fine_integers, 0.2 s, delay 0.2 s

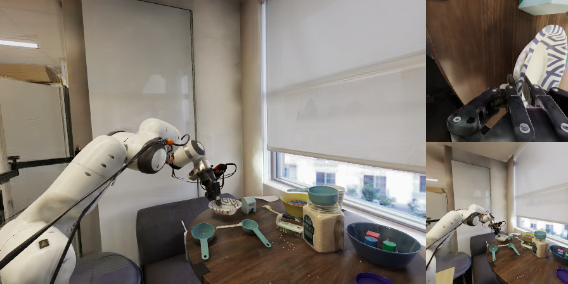R 594 283 45, 7 -65 -75, 9 -75 66, 15. Camera 172 -563 407, 43 90 -8, 90 -43 -2
59410,28301,4476,24208,1347,427,1515

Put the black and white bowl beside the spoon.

59723,28525,3157,24270,1164,426,1453
